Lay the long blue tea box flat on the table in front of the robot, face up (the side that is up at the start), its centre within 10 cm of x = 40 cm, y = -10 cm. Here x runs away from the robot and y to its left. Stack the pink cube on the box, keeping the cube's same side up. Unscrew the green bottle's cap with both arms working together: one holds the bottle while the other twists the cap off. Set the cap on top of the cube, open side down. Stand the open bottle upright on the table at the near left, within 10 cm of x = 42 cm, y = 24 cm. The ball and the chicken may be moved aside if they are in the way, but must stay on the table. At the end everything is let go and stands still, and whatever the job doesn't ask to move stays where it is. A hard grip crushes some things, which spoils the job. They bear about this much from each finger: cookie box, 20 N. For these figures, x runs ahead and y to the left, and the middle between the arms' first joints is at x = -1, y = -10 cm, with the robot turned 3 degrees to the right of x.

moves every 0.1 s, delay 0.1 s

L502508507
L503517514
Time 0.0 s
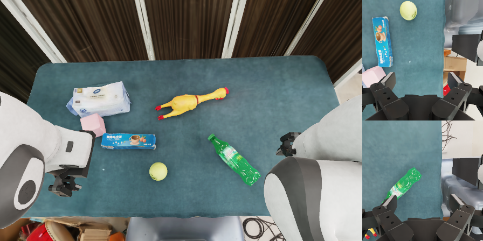C565 R564643280499600502494502400085e557560160 L436644284498600501495500400085e433559166

L506528523
L508539528
L510545531
L509536523
L510536524
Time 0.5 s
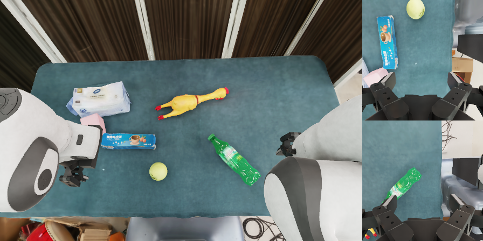C565 R564643280499600502494502400085e557560160 L437652291498600502495502400085e433556174

L511535527
L513537532499498499500
L512531527
L512534528
L513536531
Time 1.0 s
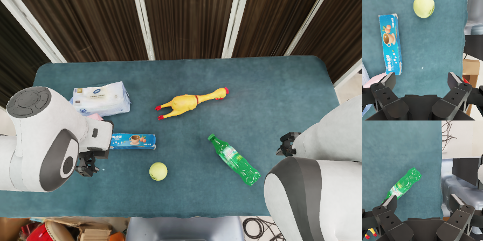C565 R564643280499600502494502400085e557560160 L438664299498600502494501400085e434552190

L514539534
L513533528
L513536529
L513537531
L514540534
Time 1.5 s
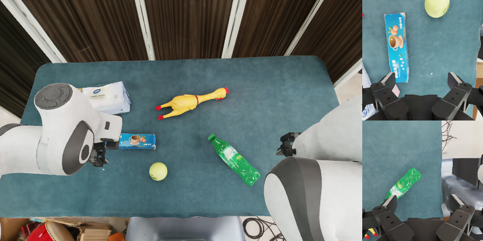C565 R564643280499600502494502400085e557560160 L441676309499600501495501400085e435552207

L512534529
L512535529
L511534528
L511532527
L510530524499498499500
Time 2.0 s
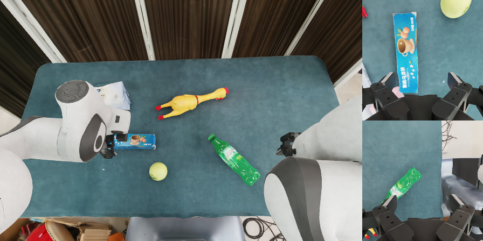C565 R564643280499600502494502400085e557560160 L443685317499600501495501400085e435554221

L509526521
L508522518
L507519516
L507516513
L507515512
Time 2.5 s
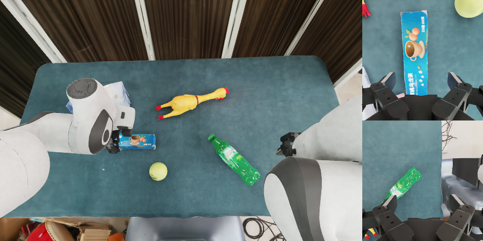C565 R564643280499600502494502400085e557560160 L444692323500600500495500400085e436557231

L507514511
L507514510
L507513509
L507511507
L506509506
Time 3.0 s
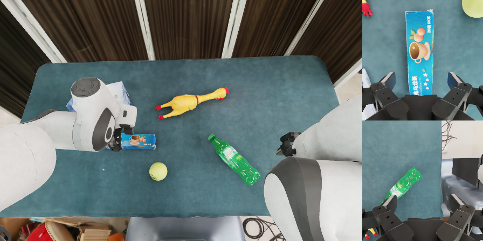C565 R564643280499600502494502400085e557560160 L445695326500600500496500400085e436559235

L505507505
L505506504
L505505503
L505506503
L504505503
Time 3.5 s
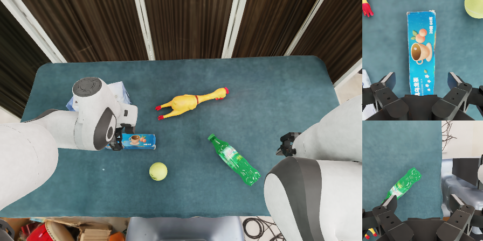C565 R564643280499600502494502400085e557560160 L445696326500600500496500400085e436560236

L503504502
L501502501
hold
hold
hold
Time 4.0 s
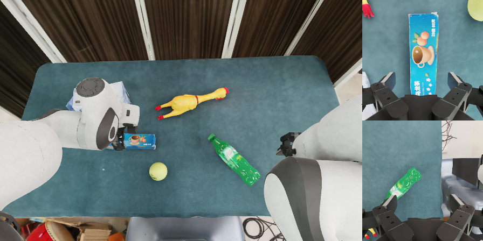C565 R564643280499600502494502400085e557560160 L446698327500600500497500400085e437561238

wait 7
L500507500
L501515501
L501523501
L502528501
L502529500
L501525500
L501520500
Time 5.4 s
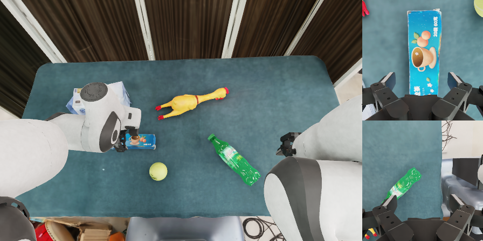C565 R564643280499600502494502400085e557560160 L446704327500600500497500400085e437563241

L501516500
L501513499
L501513498
L500513498
L500512497
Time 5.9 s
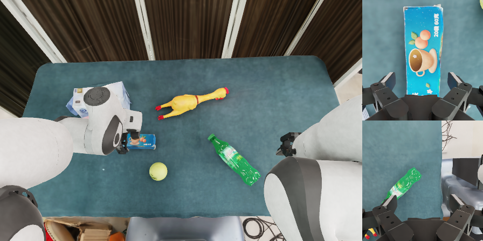C565 R564643280499600502494502400085e557560160 L446708327500600500497500400085e437564245

L500510497
L500507498
L500505498
L500504499
L500504498
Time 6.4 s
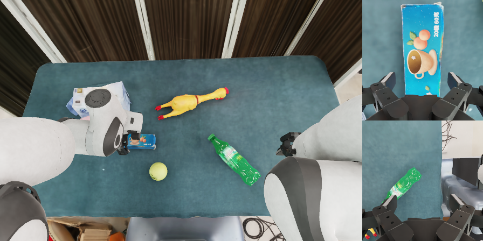C565 R564643280499600502494502400085e557560160 L447710326500600500497500400085e437565246

L500503499
L500502499
hold
hold
hold
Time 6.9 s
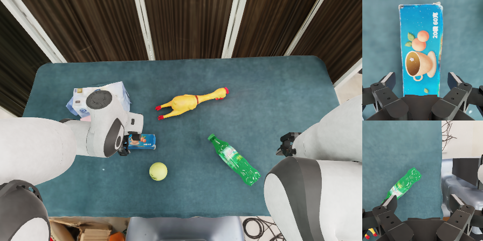C565 R564643280499600502494502400085e557560160 L447711326500600500497500400085e437566246

hold
hold
hold
hold
L500499500500500500470
L500499500500500500470
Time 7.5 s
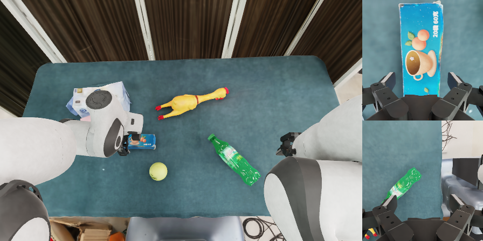C565 R564643280499600502494502400085e557560160 L447711326500600500497500400083e437566246

L500499500500500500474
L500499500500500500484
L500499500500500500494
hold
hold
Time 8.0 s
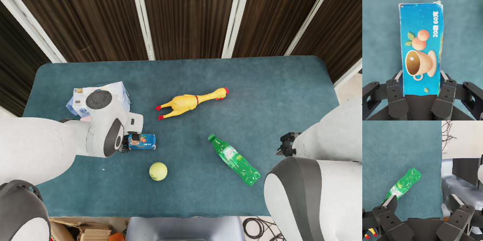C565 R564643280499600502494502400085e557560160 L447711326500600500497500400055e437566246

hold
L500499500500500500495
L500499500500500500495
L500499500500500500495
hold
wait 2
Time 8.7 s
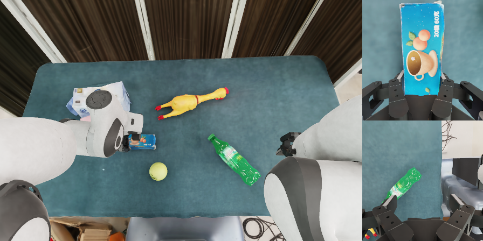C565 R564643280499600502494502400085e557560160 L447711326500600500497500400049e437566246

L500499500500500500510
L500499500500500500510
L500499500500500500506
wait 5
L500500499500500500490
L500500499500500500490
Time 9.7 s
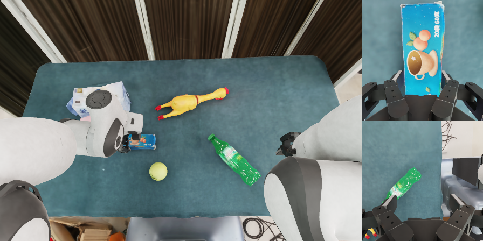C565 R564643280499600502494502400085e557560160 L447711326500600500497500400057e437565246

L500500499500500500494
hold
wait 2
L500500499500500500507
L500500499500500500507
L500500499
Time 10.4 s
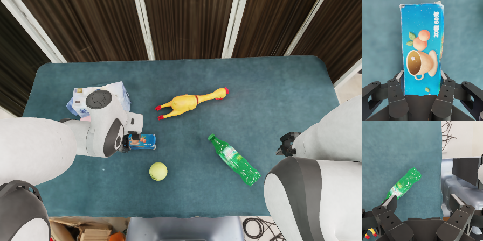C565 R564643280499600502494502400085e557560160 L447711326500600500497500400056e437565246

L500499500
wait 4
L500500500500500500493
L500500500500500500493
L500500500500500500495
hold
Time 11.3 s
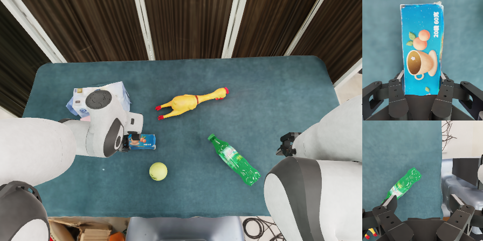C565 R564643280499600502494502400085e557560160 L447710326500600500497500400049e437565245

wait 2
L501493495
L501486491
L502470489
L502455489
L502461491
L502472493
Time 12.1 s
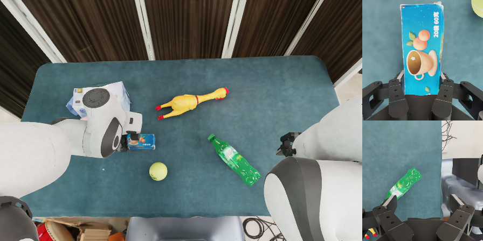C565 R564643280499600502494502400085e557560160 L447704325500600501496501400049e437562241

L502487494
L502497494
L502502496
L502502498
L503500500
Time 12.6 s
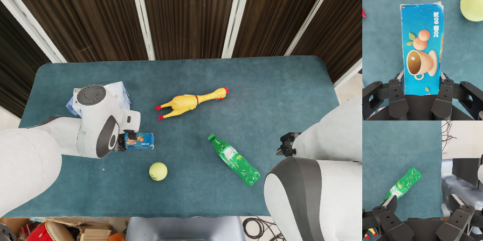C565 R564643280499600502494502400085e557560160 L447699323499600501496501400049e437559235

L503500502
L502499502
L501499502
L500499502
L500499503
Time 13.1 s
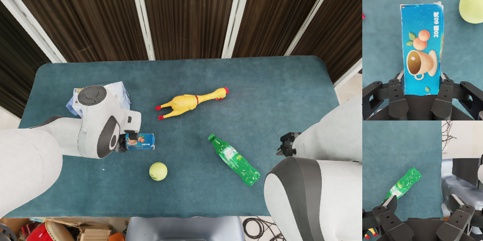C565 R564643280499600502494502400085e557560160 L447699322500600500497500400049e437559235

L499500503
L499500502
hold
hold
hold
hold
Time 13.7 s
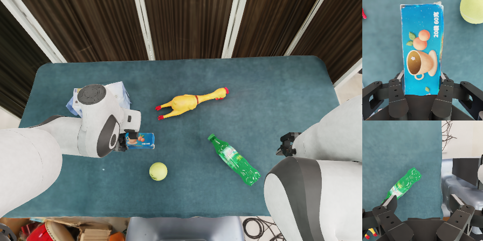C565 R564643280499600502494502400085e557560160 L447698323500600500497500400049e437559235

hold
hold
L506493499499503500500
L511484497499505500500
L526471493500509500500
L537459489501513500500
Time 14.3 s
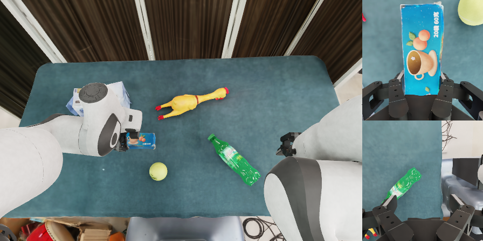C565 R564643280499600502494502400085e557560160 L449697323500600499495499400049e437559234

L544459485501514500500
L547465482501514500500
L546473481501513500500
L531483485501509500500
L530491485500508500500
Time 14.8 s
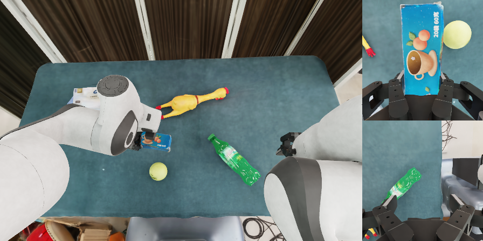C565 R564643280499600502494502400085e557560160 L466686319500600500479500402049e440556226

L531495485500508500500
L538497483500509500500
L531497486501507500500
L533501487501508500500
L534505488501508500500
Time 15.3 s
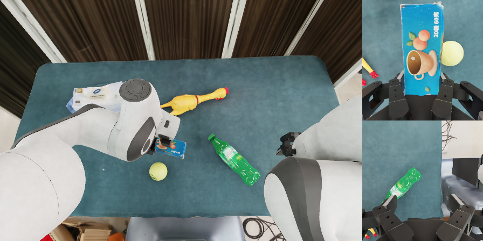C565 R564643280499600502494502400085e557560160 L480685314500600499468499405049e442556225

L539510488501509500500
L531510492501507500500
L530519495501508500500
L530526498502508500500
L532534499502510500500
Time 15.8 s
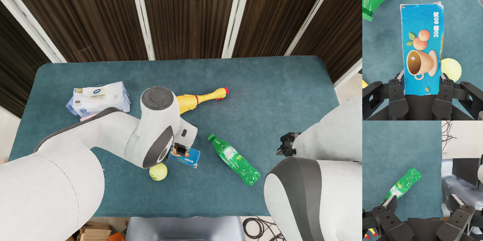C565 R564643280499600502494502400085e557560160 L491687310501600498459499409049e445556226

L525528501502508501500
L521532502502507501500
L517532504502507501500
L514532504503506500500
L511531503503504500500
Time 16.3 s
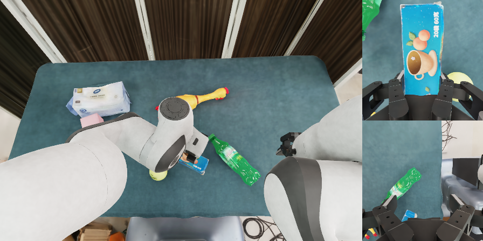C565 R564643280499600502494502400085e557560160 L499698308500600497450498413049e449560234

L507527503503503500500
L505523503503502501500
L503516504503501501500
L502513504503500501500
L501512504503499501500
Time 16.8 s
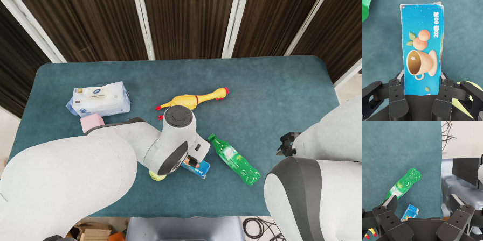C565 R564643280499600502494502400085e557560160 L501706307501600497447498415049e451564240

L500512504503499501500
L500513504503499501500
L500513504504500501500
L500511504504500501500
L501508504503500501500
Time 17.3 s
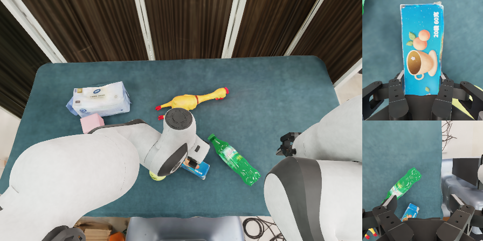C565 R564643280499600502494502400085e557560160 L500709307501600497447498415049e451565242

L501506504503500501500
L501504504503499501500
L501504504503499501500
L500504504503500501500
L501503503
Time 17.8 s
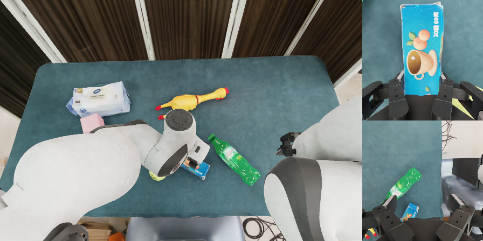C565 R564643280499600502494502400085e557560160 L500710308500600498447498415049e452566243

L500503502
L500503501
L500502501
L500502501
L500502501
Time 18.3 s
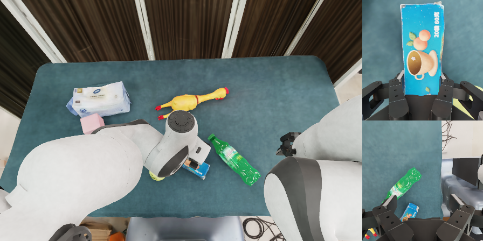C565 R564643280499600502494502400085e557560160 L501710308499600499447499415049e452566243

L500502501
L500502501
L500502501
L500502501
L499502500
L499502500
L499502500500500499536
L499502500500500499536
L499502499500500500533
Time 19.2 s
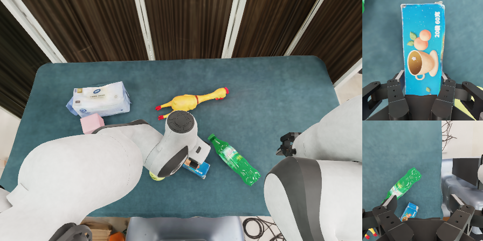C565 R564643280499600502494502400085e557560160 L501711309500600500447500415057e453566243

L498499498499500500523
L499494498500500500514
L499490498
L498480498
L498469497
